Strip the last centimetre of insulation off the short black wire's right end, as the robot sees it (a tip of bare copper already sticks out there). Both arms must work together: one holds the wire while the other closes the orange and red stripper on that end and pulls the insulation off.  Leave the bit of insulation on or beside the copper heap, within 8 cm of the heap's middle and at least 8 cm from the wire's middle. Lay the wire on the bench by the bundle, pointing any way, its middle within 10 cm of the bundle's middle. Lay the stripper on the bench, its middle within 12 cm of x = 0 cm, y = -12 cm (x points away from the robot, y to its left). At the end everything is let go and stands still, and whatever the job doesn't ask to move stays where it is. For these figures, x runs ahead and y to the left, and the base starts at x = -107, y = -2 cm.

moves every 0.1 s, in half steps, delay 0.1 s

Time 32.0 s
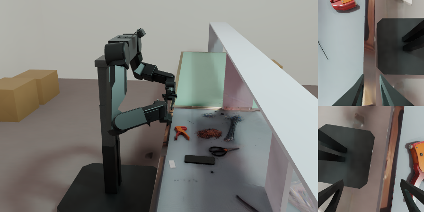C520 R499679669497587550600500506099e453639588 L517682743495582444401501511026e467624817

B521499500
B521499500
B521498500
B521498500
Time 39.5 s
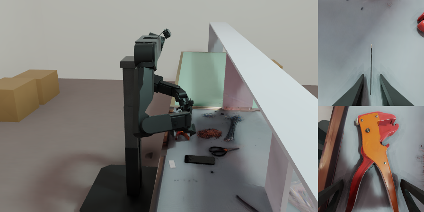C520 R532694664497587550600499506099e484643586 L549695726527582450413499451026e476639797

L506504497
L506502499
hold
hold
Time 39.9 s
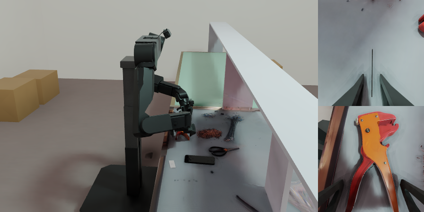C520 R532694664497587550600499506099e484643586 L549695725527582450412500452026e477640796

hold
hold
R500498500498500500460 L498502500502500500474
R500498500498500500460 L498502500502498500474
R500496502500500500460 L496500498500500500488
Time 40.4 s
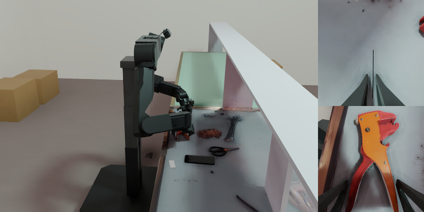C520 R532694664497587549600499506074e484643586 L550695725528582449412500452007e478640796

R500496502500500500460 L496496502
R498496502500500500460 L496496502
R500498502500500500460 L498496502
R500498502500500500460 L500494502
